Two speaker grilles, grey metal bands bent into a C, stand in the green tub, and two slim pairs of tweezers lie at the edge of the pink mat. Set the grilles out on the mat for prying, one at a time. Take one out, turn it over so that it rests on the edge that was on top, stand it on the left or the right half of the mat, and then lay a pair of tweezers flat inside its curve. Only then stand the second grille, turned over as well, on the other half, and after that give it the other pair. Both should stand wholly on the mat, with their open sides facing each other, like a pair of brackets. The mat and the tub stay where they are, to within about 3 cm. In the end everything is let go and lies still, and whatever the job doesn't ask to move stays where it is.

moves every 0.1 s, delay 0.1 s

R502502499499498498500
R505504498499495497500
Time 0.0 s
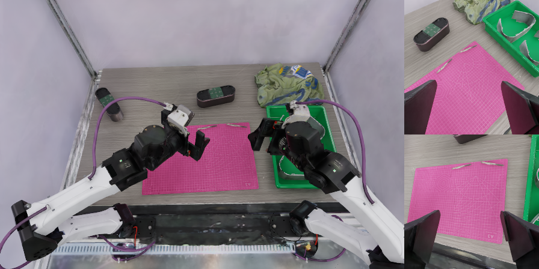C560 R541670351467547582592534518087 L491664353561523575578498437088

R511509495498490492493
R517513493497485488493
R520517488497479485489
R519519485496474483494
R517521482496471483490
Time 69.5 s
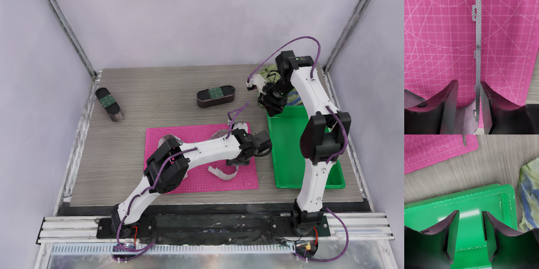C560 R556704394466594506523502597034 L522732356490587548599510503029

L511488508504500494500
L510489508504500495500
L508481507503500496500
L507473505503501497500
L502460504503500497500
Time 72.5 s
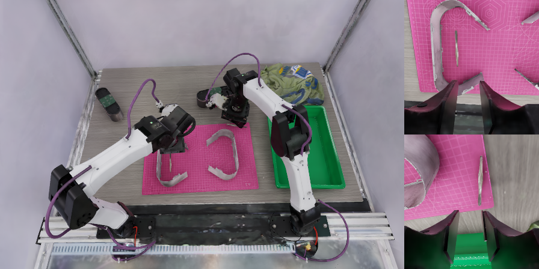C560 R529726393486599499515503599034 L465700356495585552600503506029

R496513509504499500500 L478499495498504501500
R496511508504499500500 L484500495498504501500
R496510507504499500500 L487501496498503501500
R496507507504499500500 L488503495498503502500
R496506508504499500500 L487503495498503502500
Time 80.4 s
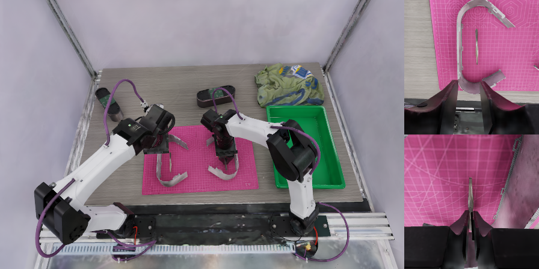C560 R514735357500600505599499512005 L455699354496586551600503503029

R493496515509503503496
R493495515508502503496
R493496515508502503496
R493498515508502504496
R493500515508502503496
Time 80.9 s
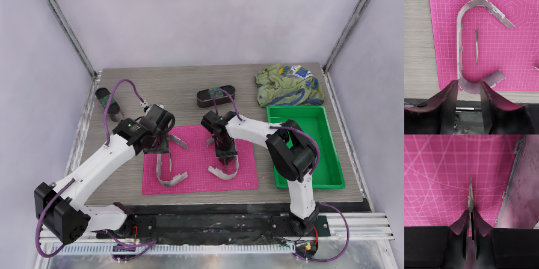C560 R514736357500600506599500511005 L455699354496586551600503503029

R493499515508502503496
R493498515508502503496
R493498515508502503496
R493498515508502503496
R493498515507502503496
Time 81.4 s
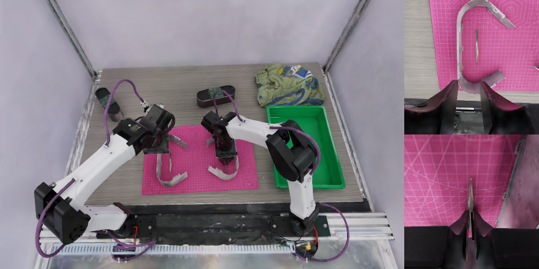C560 R514736357499600507599500511005 L455699354496586551600503503029

R493498515507502503496
R493498515507502503496
R493498515507502503496
R493498515507502503519
R493498515507502503519
R493498515507502503517
R487499515507502506500
R486499515507502506500
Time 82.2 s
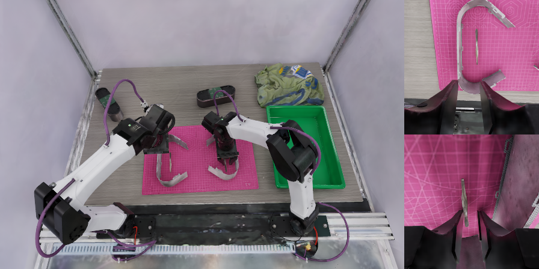C560 R516736357503600508599496511022 L455699354496586551600503503029

R486499515507502507500
R485499515507502507500
R485491515507502507500
R485483515506501507500
R485463515506502507500
R485443515506502507500
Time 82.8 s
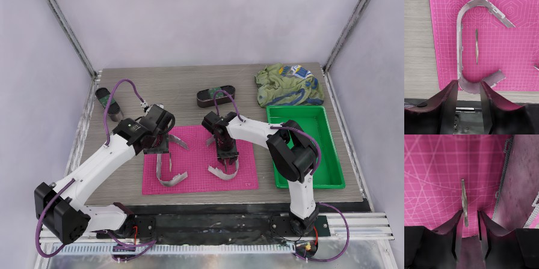C560 R516736357503600508599497511022 L455699354496586551600503503029

R489424512507502506500
R496413506506501505500
R512417490505501504500
R523425478504501503500
R526443475503501502500
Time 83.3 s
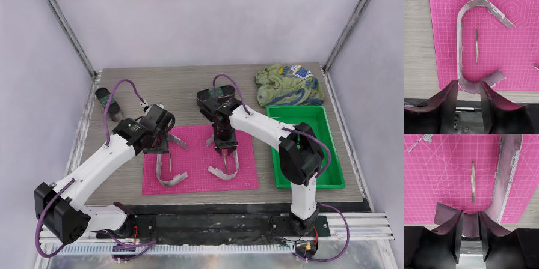C560 R514714358498599512599501510023 L455699354496586551600503503029

R523457477503501501500
R516475485
R509486492
R503489499
R501488502503501502500
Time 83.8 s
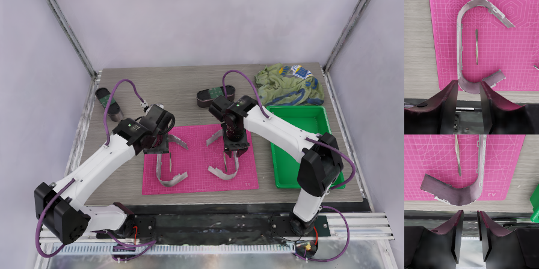C560 R520706352499599511599500510023 L455699354496586551600503503029

R500488503503501502500
R500488503504501503500
R499488503504501503500
R499489503504501503500
R499491503503501502500
R499496503
R499499503
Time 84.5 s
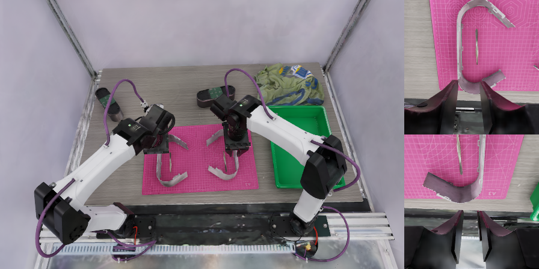C560 R520704351497599513600502510023 L455699354496586551600503503029

R499499503
R499499503
R499499503
R500500502
R501501502
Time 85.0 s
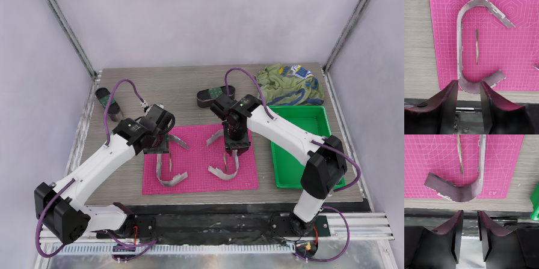C560 R520703352496599513600502509023 L455699354496586551600503503029

R501502501
R501502501
R501502501
R500502500
hold
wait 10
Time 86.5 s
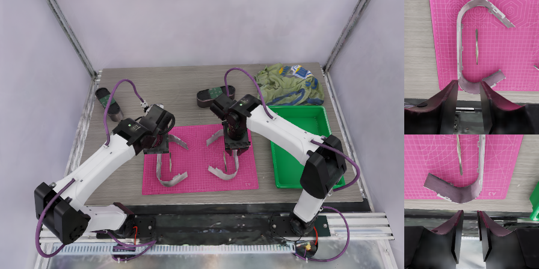C560 R520703352497599514600502509023 L455699354496586551600503503029

hold
hold
hold
hold
